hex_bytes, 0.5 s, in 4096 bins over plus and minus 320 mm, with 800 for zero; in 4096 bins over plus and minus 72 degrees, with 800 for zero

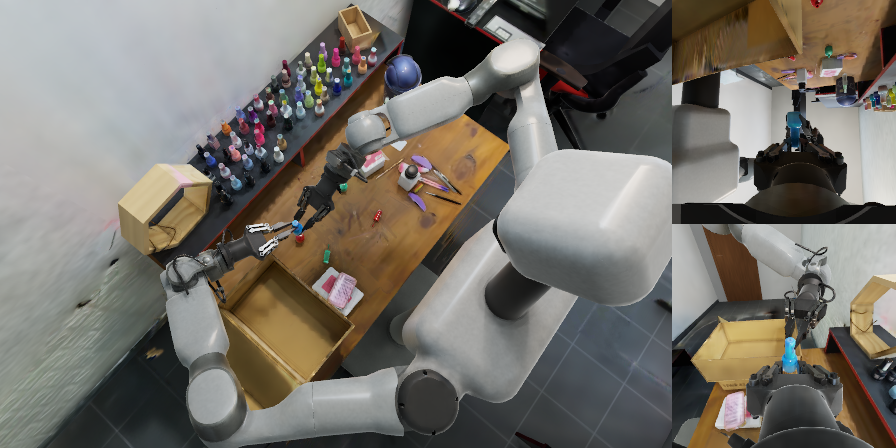R -98 1035 298, -55 55 -63, -75 1 67, 26. L -106 994 294, 87 18 47, -47 0 88, 16. Camera 1330, 0 96 29, 100 0 0

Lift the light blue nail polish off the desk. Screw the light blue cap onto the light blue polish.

8007FD7FC8348007E4DA47FD7FE803800800800FFF
